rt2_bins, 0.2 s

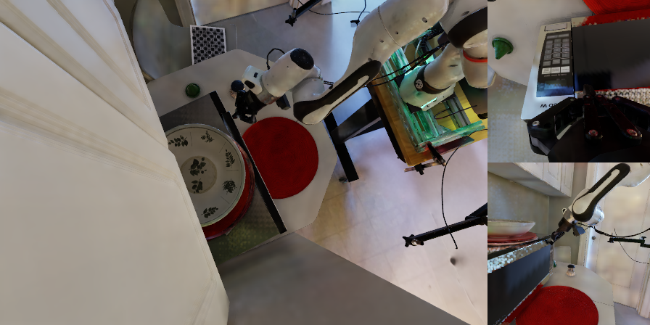R 758 -118 276, 58 -1 -81, 2 100 0, 0. Camera 842 193 1249, -5 -14 -99, -94 35 0

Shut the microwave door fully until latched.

0 128 128 128 128 128 128 255
